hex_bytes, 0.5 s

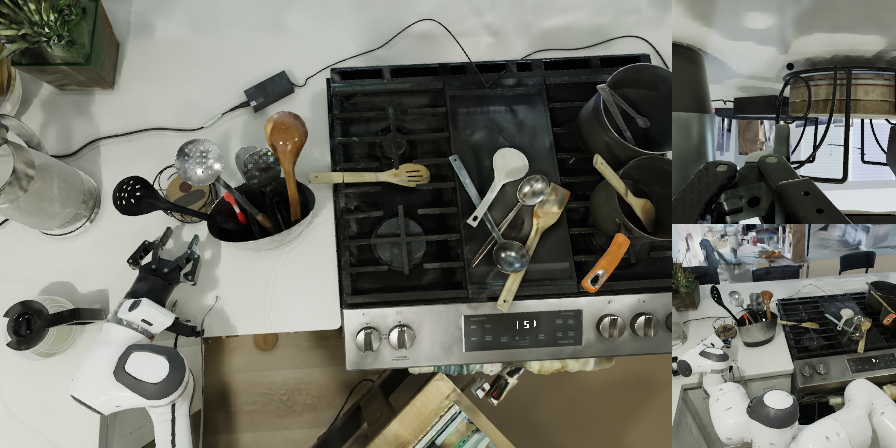R -321 882 169, 25 38 89, -96 2 27, 52. Camera 942, 0 98 22, 100 0 0

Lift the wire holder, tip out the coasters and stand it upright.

7F780E7FC7F97F57FF625
